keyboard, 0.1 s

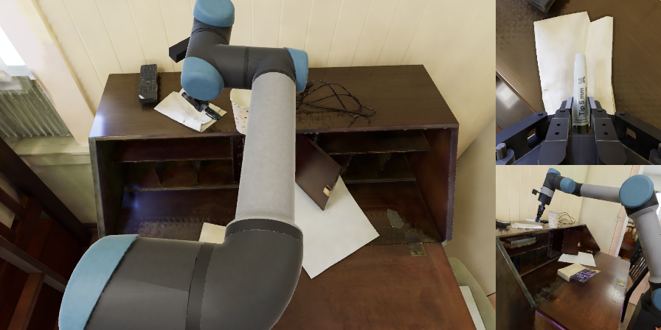R -119 579 630, -20 96 18, 68 1 74, 17. Camera 877, 0 80 59, 100 0 0

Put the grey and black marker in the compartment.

> r10 s15 e4 x17
